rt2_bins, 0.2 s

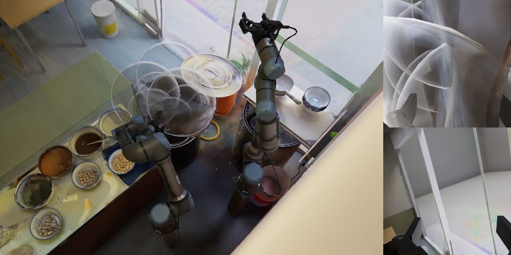R 414 -360 1088, 97 -23 1, -22 -95 -21, 87. L 700 44 66, 63 -65 -42, -25 35 -90, 88. Camera -423 294 1993, 43 -19 -88, -40 -91 0

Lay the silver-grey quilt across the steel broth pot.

0 128 128 128 128 128 128 1 128 129 129 128 128 128 0
